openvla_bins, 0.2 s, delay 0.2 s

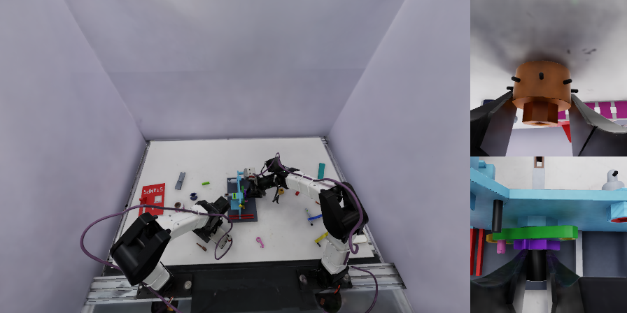R 59 175 873, -85 37 38, -5 -76 65, 20. L -164 302 844, -21 49 85, -56 65 -52, 54. Camera 878, 0 -62 -79

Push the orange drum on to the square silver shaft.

128 128 128 128 128 128 18 126 118 115 124 145 105 112
